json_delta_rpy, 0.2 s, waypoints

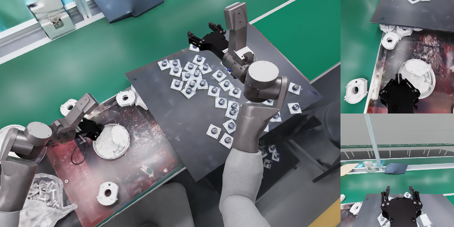R 576 -334 266, 93 27 -26, 28 -96 -2, 70. L 432 55 20, 29 -50 -82, -87 -50 0, 3. Camera 126 -125 785, 37 -10 -93, -23 -97 1

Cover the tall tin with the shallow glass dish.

{"left": {"position": {"x": 0.2, "y": 0.0, "z": 0.0}, "grip": 0.00}}
